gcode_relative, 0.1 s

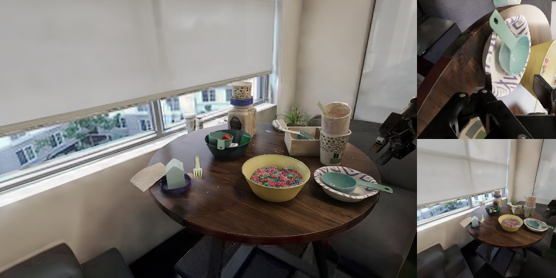R 385 -60 89, 37 68 -63, 28 56 78, 53. Camera 302 622 387, 68 -63 -38, -70 -71 -7

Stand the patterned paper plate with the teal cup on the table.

G91 G1 X-0.2 Y-0.9 Z4.1 A0.0 B0.0 C0.0 S88.2
